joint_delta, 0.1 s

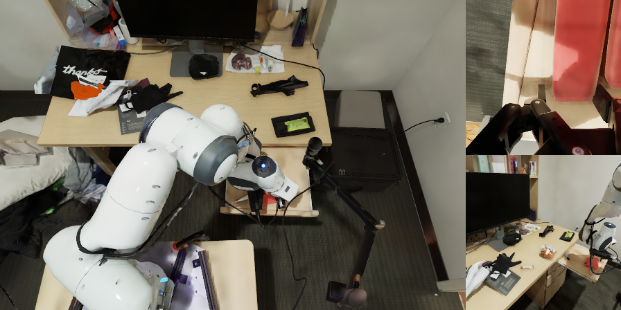R joints -38 54 -6 -116 63 187 -21, 313 -475 -52, 4 -28 -96, 99 14 0, 53. Camera -67 -272 1080, 45 -2 -89, -4 -100 0

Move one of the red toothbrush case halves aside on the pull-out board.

R492494508491501505494501
